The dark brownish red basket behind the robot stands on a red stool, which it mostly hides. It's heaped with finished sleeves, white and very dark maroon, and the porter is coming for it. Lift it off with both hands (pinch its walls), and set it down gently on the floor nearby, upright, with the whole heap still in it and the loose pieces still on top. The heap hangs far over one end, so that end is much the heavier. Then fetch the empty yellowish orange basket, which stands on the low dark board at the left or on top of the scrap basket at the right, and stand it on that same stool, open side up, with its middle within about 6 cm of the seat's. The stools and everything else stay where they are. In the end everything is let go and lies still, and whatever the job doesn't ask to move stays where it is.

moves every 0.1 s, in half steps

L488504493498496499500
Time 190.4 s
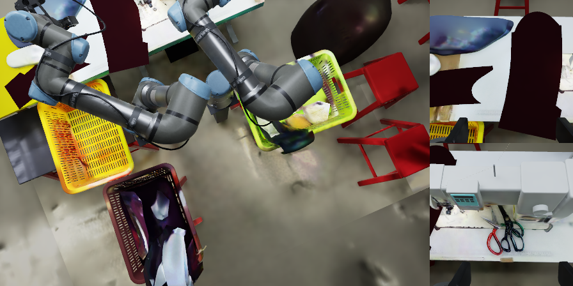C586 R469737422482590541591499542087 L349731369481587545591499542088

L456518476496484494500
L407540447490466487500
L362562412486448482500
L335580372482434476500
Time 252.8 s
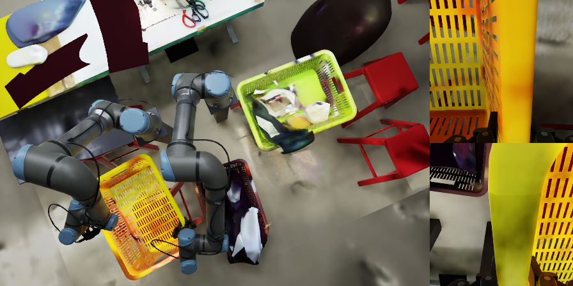C586 R444858161478588542412500452030 L324859174492599515412500452031

R521504474 L517504472
R520504476 L519504473
R519504477500498500490 L516504474502498501490
R520506476 L518504475
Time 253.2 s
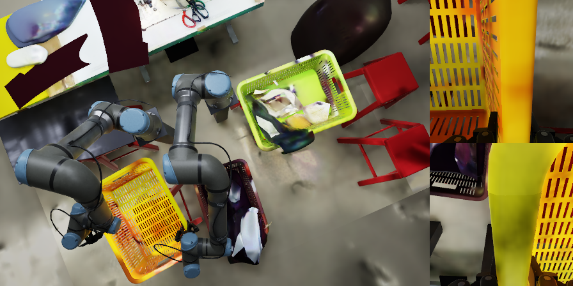C586 R447858156477588542412500452030 L327859169491599515412500452031

R520506476 L516506474
R520506471 L518508475
R521504474 L518508475
R522506472 L518508475
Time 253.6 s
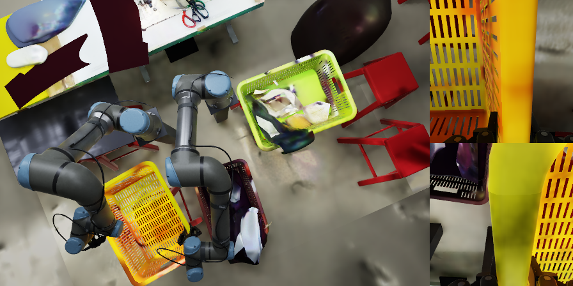C586 R451859152477588542412500452030 L330860164491598515412499452031

R521506474 L518508475
R518506475 L518506477
R518504477 L517506479
R513504484 L510506487
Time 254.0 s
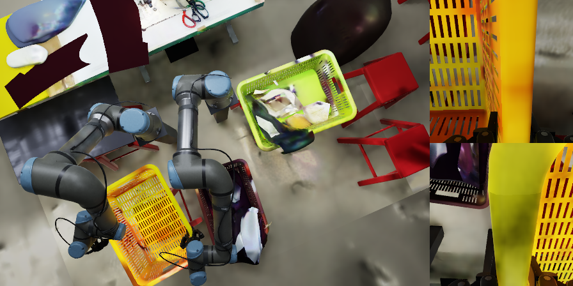C586 R454860148477588541412500452030 L333860160491598515412499452031

R512506485 L510508487
R511510487 L509510488
R512510485 L510512487
R511510487 L509512488
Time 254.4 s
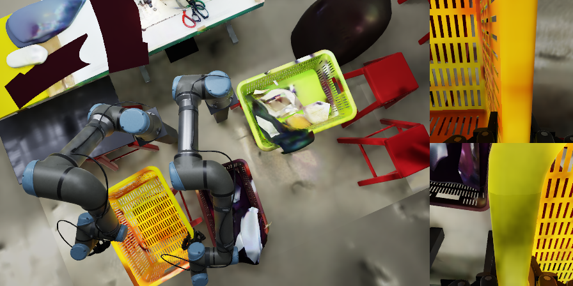C586 R455861145477588541413500452030 L335861157491598515412500452031

R510508487 L509510488
R511508489 L508510490
R508508490 L505508491
R507508492 L505508491
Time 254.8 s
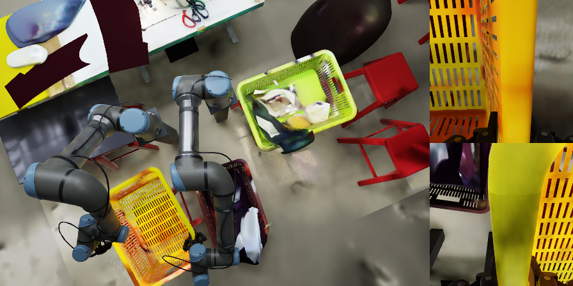C586 R457862144477588541413500452030 L336862155491598515412500452031

R508506490 L505508491
R507506494 L504508495
R504508495 L503508497
R503508497 L501508498
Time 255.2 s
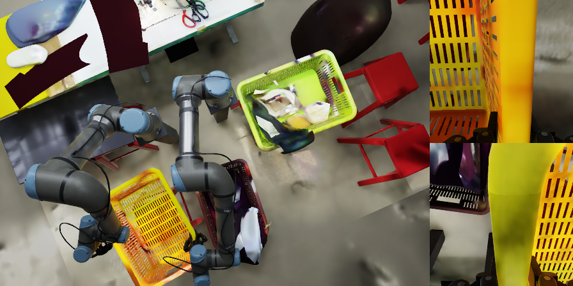C586 R457863143477588542412500452030 L337863154491598515412500452031

R503510497 L501510498
R503508499 L500510500
R503508499 L500508500
R503508499 L500508500
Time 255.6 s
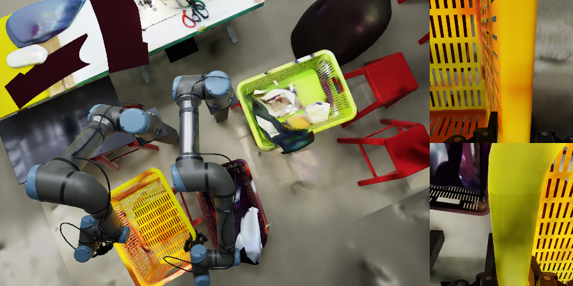C586 R458864142477588541412500452030 L337864154491598515412500452031

R503510499 L500508500
R502510501 L500510500
R501508498 L500508500
R501508498 L498508499
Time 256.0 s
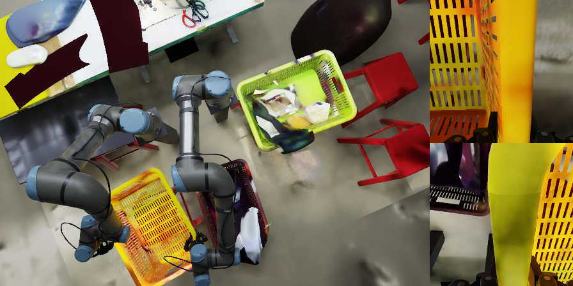C586 R458865142477588542412500452030 L337865154491598515412500452031

R501508498 L498508499
R500508500 L498510499
R500508500 L500510500
R502510501 L499510502
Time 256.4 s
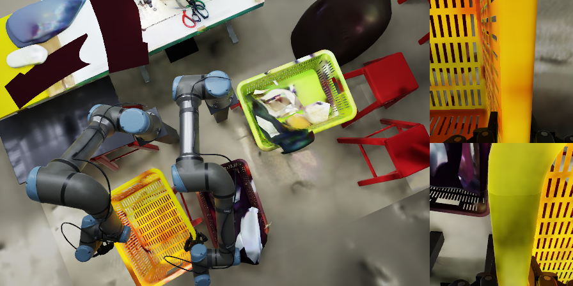C586 R458866142477588541413500452030 L337866154491598515412500452031

R502508501 L499508502
R501508503 L499506504
R502506501 L499504504
R502506501 L499504504
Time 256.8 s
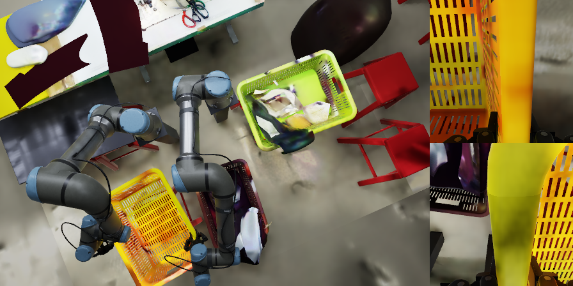C586 R458866142477588541413500452030 L337867154491598515412500452031

L499504504
L499504504
L499504504
L499504504
L499504504
L499504504
L499504504
L499504504
L499504504
R500504500500500500517 L499504504501498498518
R500504500500500500517 L499504504501498498518
R500504500500500500517 L499504504500500500518
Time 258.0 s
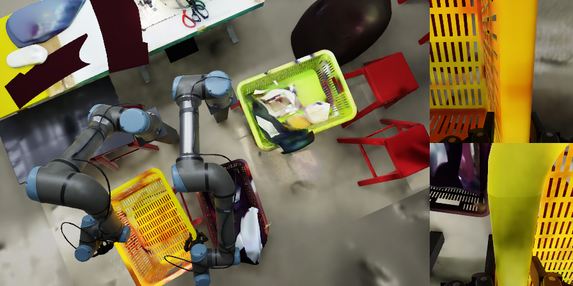C586 R458866142477588541412500452042 L337867154492599515413500451043

R500504500500498500511 L501504503502500501510
L501504503
hold
hold
